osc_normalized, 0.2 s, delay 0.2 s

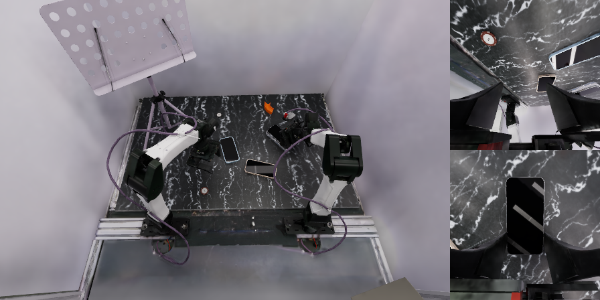R 427 -270 37, 55 45 -70, 63 -78 -1, 71. L 247 94 128, -3 -5 -100, 94 -33 -2, 85. Camera -180 25 960, 51 2 -86, 0 -100 -2

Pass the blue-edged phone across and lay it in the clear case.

[0.003, -0.006, 0.000, 0.000, 0.000, 0.000, -1.00, 0.000, 0.000, 0.000, 0.000, 0.000, 0.000, -1.00]
